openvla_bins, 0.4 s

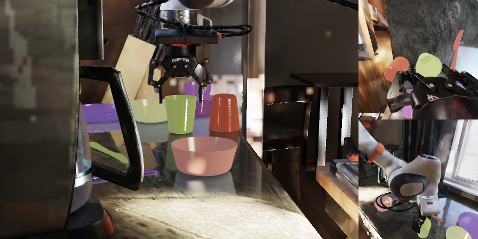R 3 -38 1264, 2 98 18, -100 3 -6, 89. Camera 271, 0 -98 -19

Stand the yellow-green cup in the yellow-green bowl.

128 128 128 128 128 129 139
